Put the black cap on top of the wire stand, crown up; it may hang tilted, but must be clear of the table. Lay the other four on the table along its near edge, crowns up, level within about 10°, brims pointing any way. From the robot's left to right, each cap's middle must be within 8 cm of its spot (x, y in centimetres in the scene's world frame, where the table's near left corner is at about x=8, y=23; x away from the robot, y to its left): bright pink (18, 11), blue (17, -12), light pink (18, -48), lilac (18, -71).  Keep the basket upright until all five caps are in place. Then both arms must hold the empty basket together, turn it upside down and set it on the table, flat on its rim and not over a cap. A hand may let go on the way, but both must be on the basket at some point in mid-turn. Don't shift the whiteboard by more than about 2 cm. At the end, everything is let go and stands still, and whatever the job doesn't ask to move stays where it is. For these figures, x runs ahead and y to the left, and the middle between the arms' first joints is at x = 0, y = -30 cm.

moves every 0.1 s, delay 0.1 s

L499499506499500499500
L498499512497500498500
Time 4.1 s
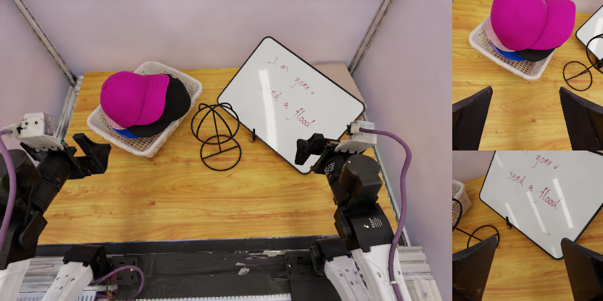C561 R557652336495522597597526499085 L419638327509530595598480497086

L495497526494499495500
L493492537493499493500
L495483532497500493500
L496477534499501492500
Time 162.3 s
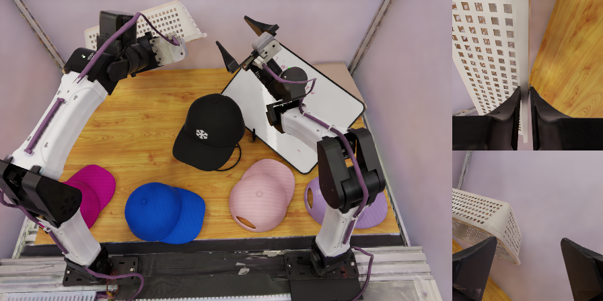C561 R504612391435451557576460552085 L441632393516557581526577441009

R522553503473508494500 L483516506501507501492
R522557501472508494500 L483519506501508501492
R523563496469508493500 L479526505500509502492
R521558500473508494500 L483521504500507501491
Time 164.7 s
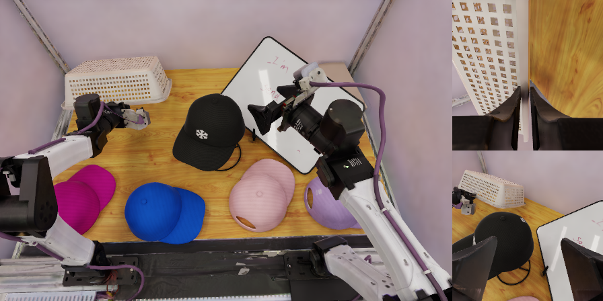C561 R522628353439502579579500561085 L407680388511547588504588453009

R506531510492503494500 L508554484502504499492
R503514505497501496500 L508559486498504499492
L508561486495504499492
R499495500 L508557485492504498492
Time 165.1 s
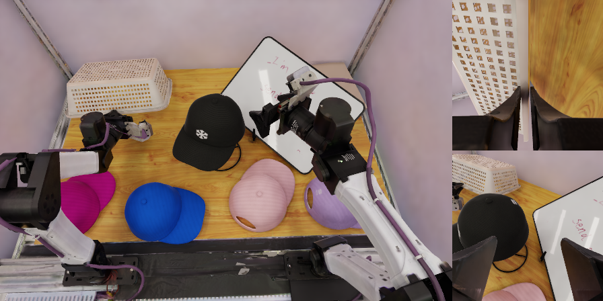C561 R524637355441512580581501559085 L407686386511538592504592461009

R499495500 L508558484490504498492
R499495500 L508559482488504498492
R499495500 L508560481487504499492
R499495500 L508559480486504499492
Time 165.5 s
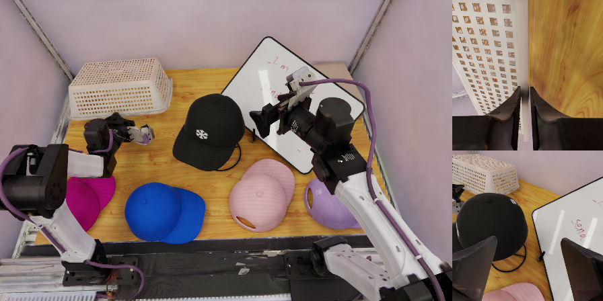C561 R524637355441512580581500559085 L407690387511534594503594466009

R499495500 L508560480485504498492
R499495500 L508561479484504498492
R499496500 L508562479483504498492
R499496499 L508561478482504498492
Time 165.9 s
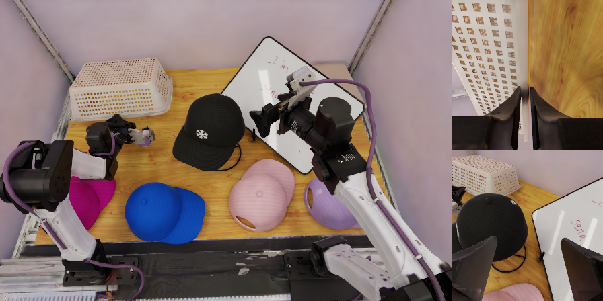C561 R524636355441511580581500559085 L407692387511531595503595469009

R499497499 L508562477481504498492
L508562477481504498492
L508562477481504498492
L508561477480504498492
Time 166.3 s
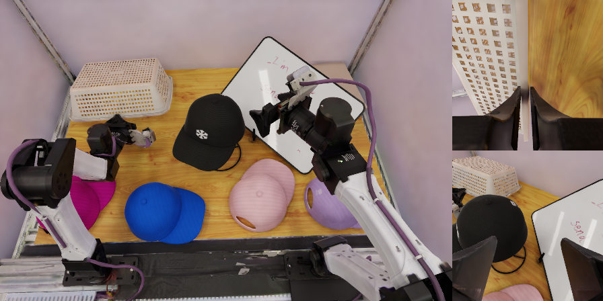C561 R524636356441511580581500559085 L407693387511529595503595470009

L508560476480504498492
L508560476480504498492
L508560476480504498492
L507557477480503498492
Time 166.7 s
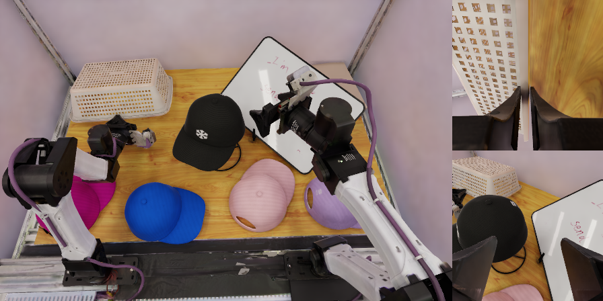C561 R524636355441510580581500559085 L407695386511531594503595469010

L507549480482503499491
L505534485486502499490
L502522490490501499490
L500516493492500499490
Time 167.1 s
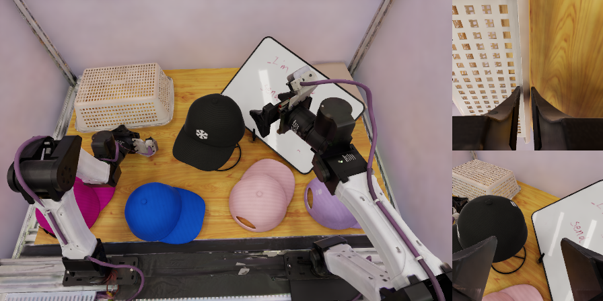C561 R524636355441510580581500559085 L408704383514539591503592460012

L500513494494500499490
L500509496496500500490
L500505498
hold
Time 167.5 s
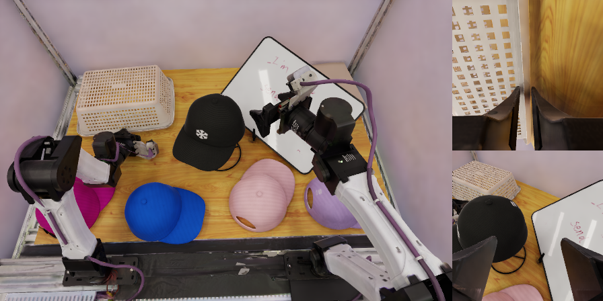C561 R524636355441510580581500559085 L409708381515545588503589454012

hold
L498497501
L498496502
L498495502
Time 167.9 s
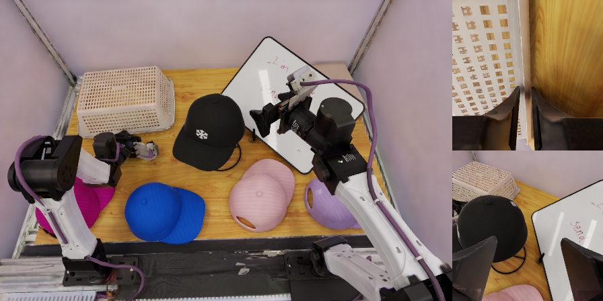C561 R524636355441510580581500559085 L409709380515546587503588453012

L499494503
L499494503
L499494503
L499494503
L500494503
L500494503
L500494503
L500494503
L500494503
L500493502502500500514
L500492502
L501490498502500500508
L501492492
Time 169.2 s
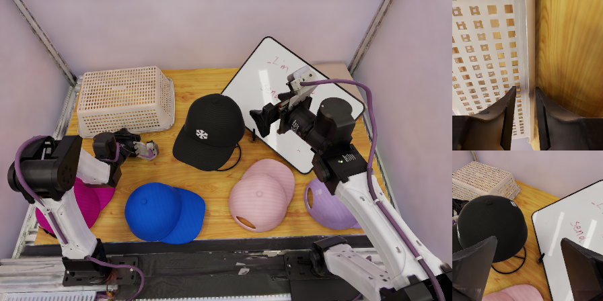C561 R524636355441510580581500559085 L409708381515545588503589454024

L500488485
L500482480
L500470480
L500458482
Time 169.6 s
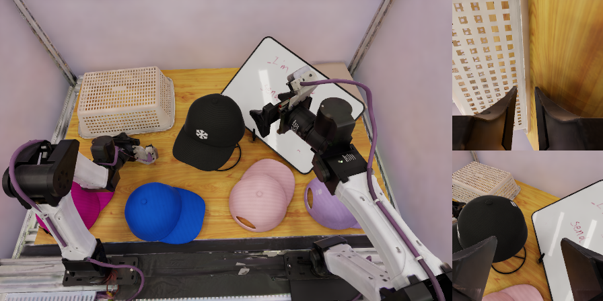C561 R524636355441510580581500559085 L409707375515547587503587452021

L501444485503499499510
L501438484502499499510
L502436479500500500523
L502438475497500500517
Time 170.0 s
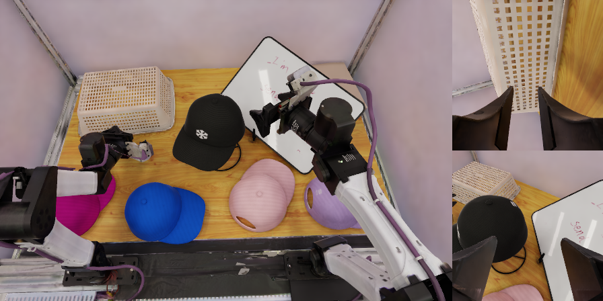C561 R524636355441510580581500559085 L409689371514542590503590457032

L502445475495500500525
L502448479495500500515
L501462484495499500515
L501475487494499500506
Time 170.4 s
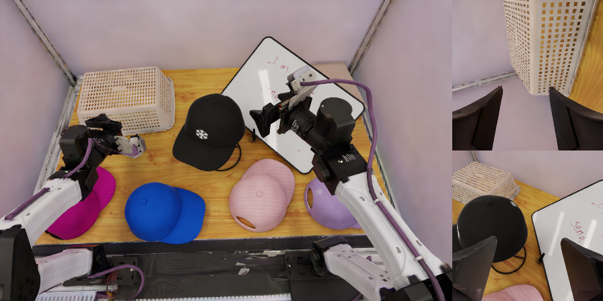C561 R524636355441510580581500559085 L410668364515541590503591458060

L501488492495499500500
L500492496497500500500
L500490500
L500485502
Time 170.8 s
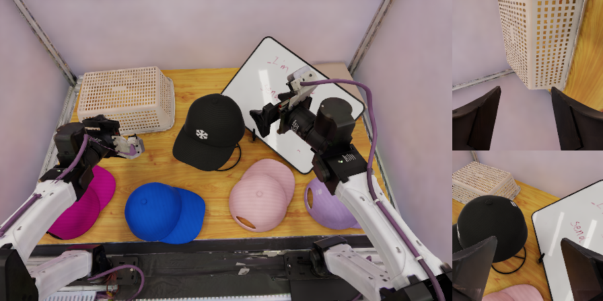C561 R524636355441510580581500559085 L410669361514547587504588452064

L501482504504500500500
L501481504504500500500
L500481505504500500500
L500485503504500500500
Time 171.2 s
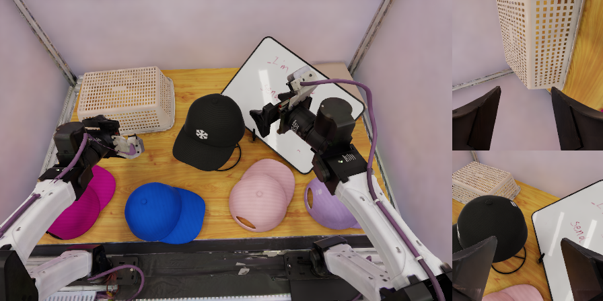C561 R524636355441510580581500559085 L410668361514547587504588452064

L500493502
hold
L500502500
L500503500
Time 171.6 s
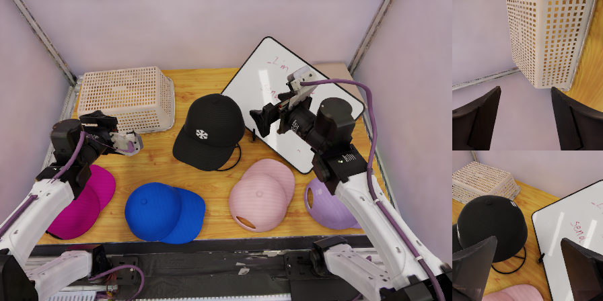C561 R524636355441510580581500559085 L410664362514545588504589454064

L500503500
L500502500
L500502500
L500503500
L500502500
L500502500
L500502500
L500502500
L500502500
L500503500
L500503500
L500503499
L500504499
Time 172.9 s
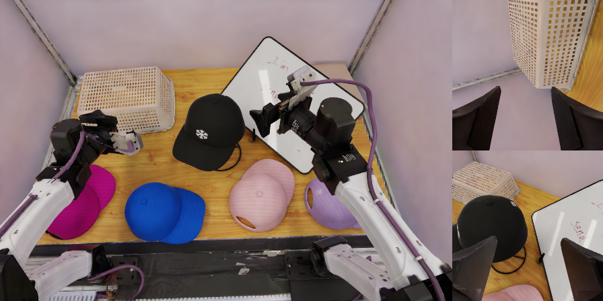C561 R524636355441510580581500559085 L410664362514544589504589455064

L500503499
L501503499
L501503499
L500502499
hold
